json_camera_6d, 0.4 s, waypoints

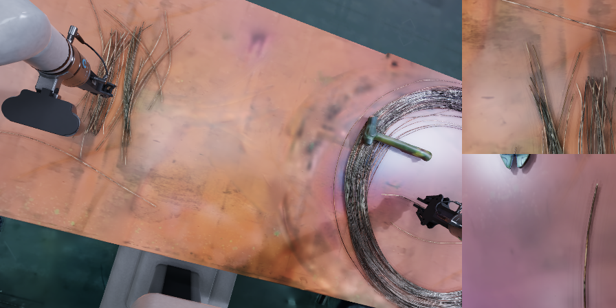R 518 137 765, 2 -16 99, -44 88 16, 13. L -274 -131 586, -15 3 99, -95 -28 -13, 13. Camera 709, 15 -3 -99
{"right": {"position": [0.518, 0.137, 0.765], "rotation": [0.895, 0.442, 0.052, -0.445, 0.882, 0.156], "gripper": 0.013}, "left": {"position": [-0.274, -0.131, 0.586], "rotation": [-0.275, 0.959, -0.072, -0.950, -0.282, -0.132], "gripper": 0.013}}

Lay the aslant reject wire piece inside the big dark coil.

{"right": {"position": [0.532, 0.139, 0.700], "rotation": [0.896, 0.441, 0.042, -0.442, 0.883, 0.155], "gripper": 0.013}, "left": {"position": [-0.274, -0.131, 0.586], "rotation": [-0.274, 0.959, -0.071, -0.950, -0.281, -0.133], "gripper": 0.013}}
